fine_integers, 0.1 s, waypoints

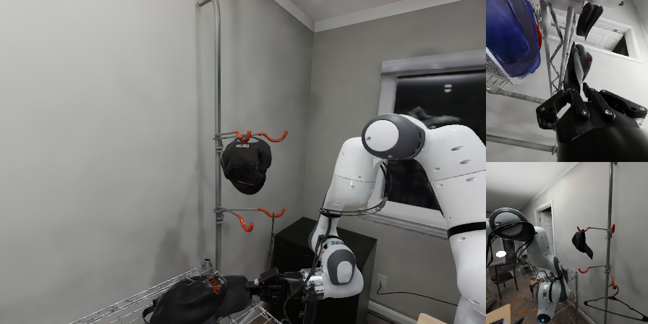R 509 171 36, 65 76 -4, -15 18 97, 23. Camera 69 654 537, 70 -70 -16, -71 -71 2
50872,17148,3583,4471,18520,16269,2331

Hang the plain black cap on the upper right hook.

51028,17038,2791,4313,18658,16177,1257
